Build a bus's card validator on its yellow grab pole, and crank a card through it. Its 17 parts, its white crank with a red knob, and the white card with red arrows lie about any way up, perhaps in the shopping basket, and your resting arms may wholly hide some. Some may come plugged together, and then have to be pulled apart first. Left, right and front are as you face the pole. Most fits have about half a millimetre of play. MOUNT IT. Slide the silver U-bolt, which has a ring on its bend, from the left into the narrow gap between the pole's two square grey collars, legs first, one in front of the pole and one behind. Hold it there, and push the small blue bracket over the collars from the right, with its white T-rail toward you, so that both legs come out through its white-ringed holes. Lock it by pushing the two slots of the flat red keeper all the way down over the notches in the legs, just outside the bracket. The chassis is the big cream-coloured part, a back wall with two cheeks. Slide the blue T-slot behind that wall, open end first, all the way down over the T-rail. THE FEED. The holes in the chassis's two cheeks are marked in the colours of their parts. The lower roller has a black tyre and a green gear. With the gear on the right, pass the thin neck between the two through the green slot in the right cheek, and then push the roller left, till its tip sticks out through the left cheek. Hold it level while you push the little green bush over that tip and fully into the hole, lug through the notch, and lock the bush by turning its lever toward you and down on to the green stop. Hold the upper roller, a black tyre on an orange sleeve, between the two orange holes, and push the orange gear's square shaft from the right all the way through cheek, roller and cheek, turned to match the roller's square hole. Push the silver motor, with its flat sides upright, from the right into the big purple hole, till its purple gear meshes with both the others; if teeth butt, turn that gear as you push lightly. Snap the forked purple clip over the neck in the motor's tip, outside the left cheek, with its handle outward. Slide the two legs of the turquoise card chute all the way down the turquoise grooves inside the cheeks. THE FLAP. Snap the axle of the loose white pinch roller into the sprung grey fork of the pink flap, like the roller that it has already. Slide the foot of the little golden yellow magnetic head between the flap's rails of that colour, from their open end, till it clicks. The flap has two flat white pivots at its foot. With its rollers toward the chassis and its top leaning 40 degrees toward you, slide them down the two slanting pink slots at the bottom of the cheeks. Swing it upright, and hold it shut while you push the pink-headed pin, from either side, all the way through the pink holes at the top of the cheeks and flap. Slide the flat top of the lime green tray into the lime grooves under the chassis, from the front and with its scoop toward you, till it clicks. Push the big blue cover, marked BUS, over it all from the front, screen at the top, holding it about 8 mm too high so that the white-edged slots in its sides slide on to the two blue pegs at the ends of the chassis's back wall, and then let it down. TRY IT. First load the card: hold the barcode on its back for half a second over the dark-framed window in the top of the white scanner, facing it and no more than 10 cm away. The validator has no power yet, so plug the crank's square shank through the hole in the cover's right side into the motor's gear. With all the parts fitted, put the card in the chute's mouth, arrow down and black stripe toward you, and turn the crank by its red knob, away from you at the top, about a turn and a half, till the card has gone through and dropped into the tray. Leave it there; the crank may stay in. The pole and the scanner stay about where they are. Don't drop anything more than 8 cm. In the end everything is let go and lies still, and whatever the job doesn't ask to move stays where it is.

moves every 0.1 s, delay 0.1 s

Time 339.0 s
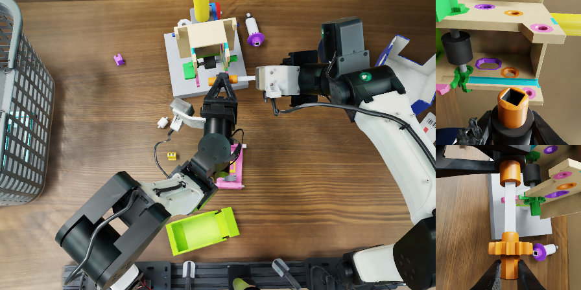C573 R523674339442570540492445583013 L500674340507499600496400500027

R523503501502505494490 L484502500499492501490
R524503500501506494490 L484503501499492501490
R524503500501506494490 L485502501500493501490
R522503501501506494490 L485502501500493501490
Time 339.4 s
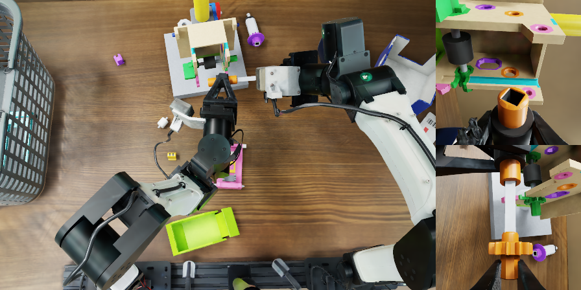C573 R523674339441570540491445583013 L500674340507499600496400500027

R522503501501506494490 L485502501499492501490
R521503501501506494490 L487502502499494501490
R503502498 L509497499501504500490
R493500497 L522496497501510500490
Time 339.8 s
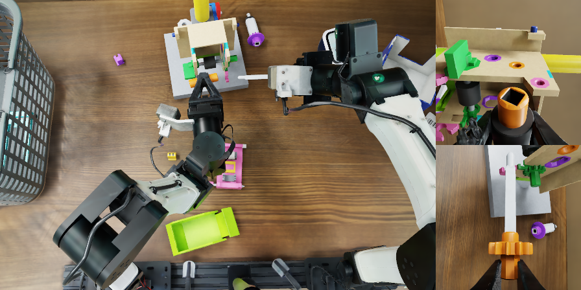C573 R531675340450574545494445583013 L489676341489501599497400501027

R492499497500498502490 L524496497501511500490
R492498497500497503490 L522496498501511500490
R492498498500497503490 L519496499501510500490
R492497499500498502490 L516497499501508500490
